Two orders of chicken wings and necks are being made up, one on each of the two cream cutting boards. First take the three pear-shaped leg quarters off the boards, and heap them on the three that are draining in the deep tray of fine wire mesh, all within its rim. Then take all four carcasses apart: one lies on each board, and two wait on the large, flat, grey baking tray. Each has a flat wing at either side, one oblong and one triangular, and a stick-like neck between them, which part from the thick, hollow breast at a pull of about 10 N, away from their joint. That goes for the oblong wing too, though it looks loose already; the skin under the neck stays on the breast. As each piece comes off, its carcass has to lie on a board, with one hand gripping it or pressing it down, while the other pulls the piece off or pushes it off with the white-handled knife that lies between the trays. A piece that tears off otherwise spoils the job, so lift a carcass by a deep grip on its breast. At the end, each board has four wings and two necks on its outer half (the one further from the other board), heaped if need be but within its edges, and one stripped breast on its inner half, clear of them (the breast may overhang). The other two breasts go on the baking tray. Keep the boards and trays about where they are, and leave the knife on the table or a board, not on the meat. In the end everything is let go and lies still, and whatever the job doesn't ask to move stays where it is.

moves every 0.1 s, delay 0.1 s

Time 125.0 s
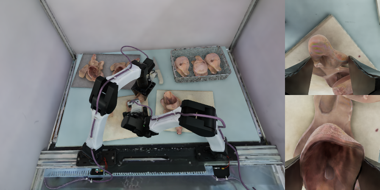C558 R474730356474556579596505528076 L480725388506599510583500445057

R510517492495498494490 L452481475490486503490
R510517491495498494490 L459482478491488502490
R510517491495498494490 L459483478492488502490
R510518492495498494490 L459485476491488502490
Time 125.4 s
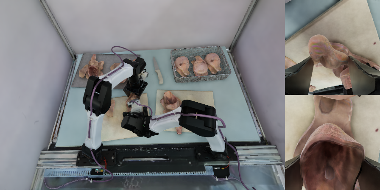C558 R474730356474556579596505528076 L470723385503600504588499453057

R510517492495498494490 L453487472489487503490
R511518492495498493490 L462487477491488503490
R511518492494498493490 L460489476491488503490
R511518492494498493490 L460491474491488503490
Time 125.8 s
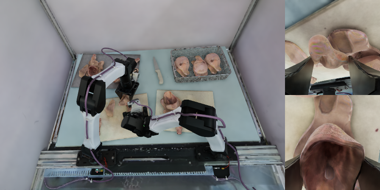C558 R474730356474556579596505528076 L459723382500600497593499463057

R510517492495498494490 L453493470490487504490
R510517491495498494490 L461491475492489503490
R510517491495498494490 L463493476492489503490
R510518492495498494490 L467495477492490503490
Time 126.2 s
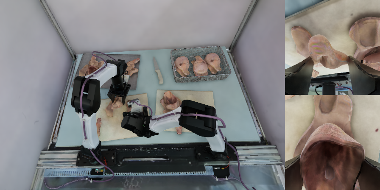C558 R474730356474556579596505528076 L448724377499600491596499473057

R510518492495498494490 L467497476491490504490
R510518492494498493490 L467497477491490504490
R511518492494498493490 L473496478492492503490
R511518492494498493490 L481499479494495503490
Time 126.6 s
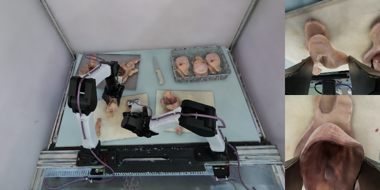C558 R474730356474556579596505528076 L439726375499599486598499482057

R510517491495498494490 L486501480494497502490
R509517491495498494490 L490501482496498502490
R509517491495498494490 L491502486497498502490
R510517492495498494490 L491503488498498502490
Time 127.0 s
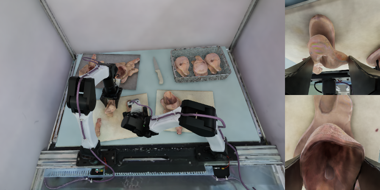C558 R474730356474556579596505528076 L438728372498598483599499484057

R510517492495498494490 L490503489498499502490
R510517492495498494490 L490504489498499502490
R510518492495498493490 L490501489497499501490
R511518492494498493490 L490500489497498502490
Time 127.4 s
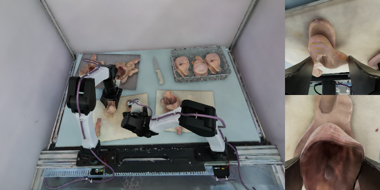C558 R474730356474556579596505528076 L437729372498599483599499484057

R511518492495498493490 L490499488497498502490
R510517492495498494490 L491499488497499502490
R510517492495498494490 L491499488497499502490
R510518492495498494490 L491498488497499502490
